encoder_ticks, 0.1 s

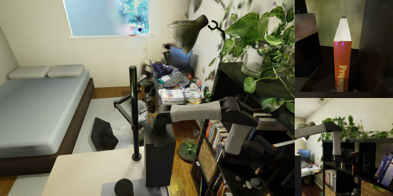R joints -20 163 73 78 -28 -7, 539 -113 117, 97 15 -18, 15 -99 2, 38. Camera -106 -556 838, 7 83 -56, 100 -9 0
1825,3904,2881,2938,1734,1972,38

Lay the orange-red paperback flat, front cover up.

1829,3796,2836,2881,1726,2003,38
